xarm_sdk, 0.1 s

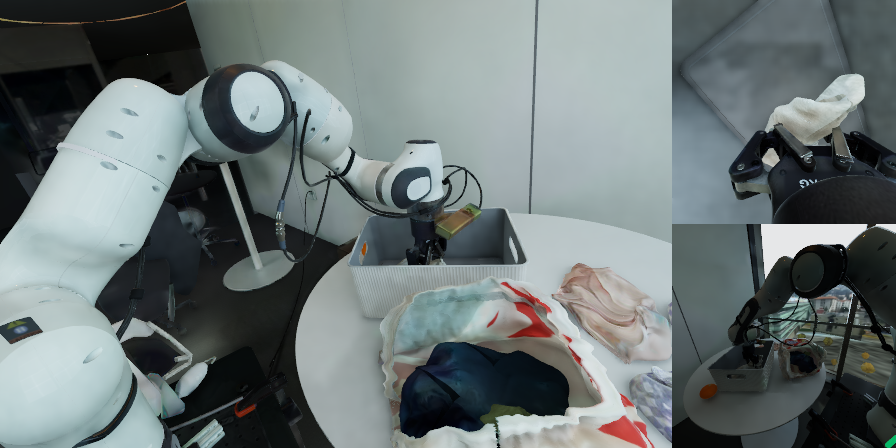R 668 195 50, -2 1 -100, -97 -24 2, 66. Camera 188 -392 556, 36 85 -40, 87 -46 -20
arm.set_servo_cartesian([667.8, 195.2, 50.4, 179.1, 1.0, -76.3])
arm.set_gripper_position(640)

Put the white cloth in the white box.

arm.set_servo_cartesian([667.0, 191.2, 51.4, 179.8, 0.1, -77.0])
arm.set_gripper_position(635)
